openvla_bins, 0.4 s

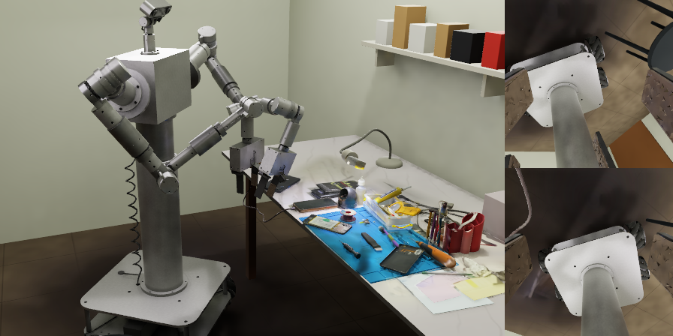R -17 63 1976, 0 94 34, -56 28 -78, 78. L 42 86 1912, -37 91 20, -47 0 -88, 78. Base. Camera 839, 0 -94 -34

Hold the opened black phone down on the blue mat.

128 128 128 128 128 128 255 128 128 128 128 128 128 253 143 127 128
